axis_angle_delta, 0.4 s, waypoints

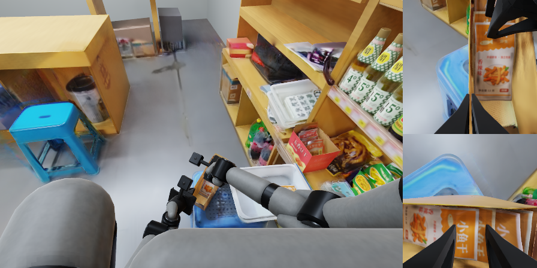R 530 14 97, 49 11 -86, 79 -46 39, 31. L 458 97 72, 76 -47 -45, -53 -85 -1, 2. Base. Camera 61 59 805, 70 1 -72, 0 -100 0

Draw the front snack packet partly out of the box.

right position: 0.2 -0.1 -0.5; rotation: -0.07 0.92 0.38 0.3; gripper: 3.1
left position: 0.1 0.1 0.0; rotation: 0.08 -0.06 0.99 0.2; gripper: 0.0
base: 0.0 0.0 0.0
